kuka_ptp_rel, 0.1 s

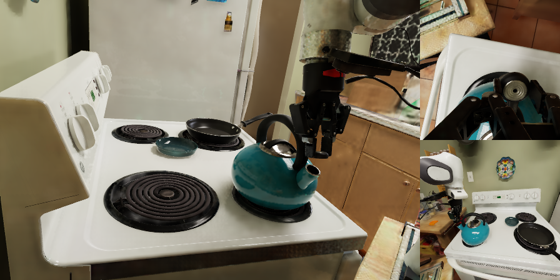R joints 25 -28 10 -143 19 109 50, 267 264 199, -23 10 -97, 40 91 0, 38. Camera 111 807 370, 58 -74 -33, -75 -65 13

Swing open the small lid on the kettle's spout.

PTP_REL {A1 -0.01, A2 -0.07, A3 0.05, A4 -0.02, A5 -0.06, A6 0.05, A7 0.07}
GRIP(56.2)
